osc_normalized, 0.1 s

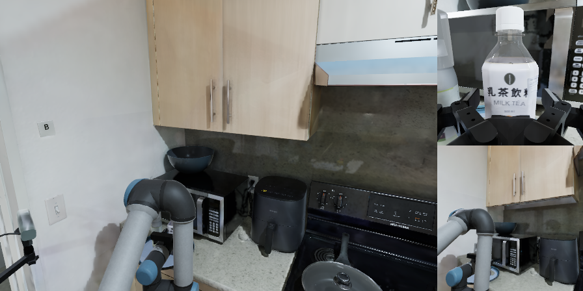R 547 200 119, 100 7 0, 7 -100 0, 85. Camera -410 -302 806, 93 28 -23, 28 -96 0

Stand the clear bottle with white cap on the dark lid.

[-0.068, -0.004, 0.031, 0.000, 0.000, 0.000, -1.00]
